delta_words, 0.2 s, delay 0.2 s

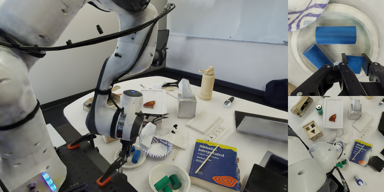R -92 588 571, -13 99 9, -27 5 -96, 29. Camera 622, -1 44 90, 100 2 0

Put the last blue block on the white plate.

R right 3 down 10 away 4 tipaway 0 close 29
